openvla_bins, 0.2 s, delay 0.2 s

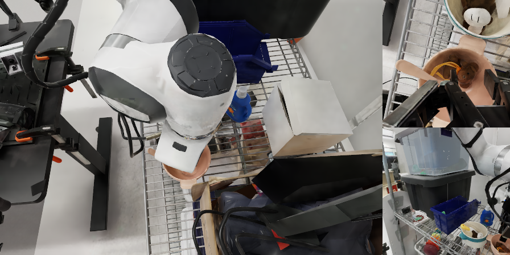R -8 35 573, -6 29 96, 92 -37 17, 40. Camera 611, 0 -45 -89

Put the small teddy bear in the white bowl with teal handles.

127 130 135 127 129 129 119
